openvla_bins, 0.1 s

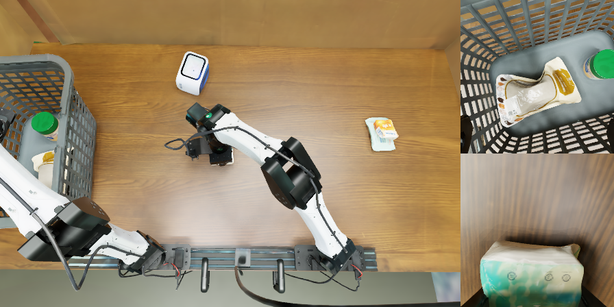R -30 8 944, 3 35 94, -11 -93 35, 51. L -517 -17 607, -49 21 84, 17 -93 33, 97. Camera 914, 1 -33 -94

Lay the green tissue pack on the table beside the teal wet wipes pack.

127 125 122 129 127 128 118 128 128 128 128 128 128 255
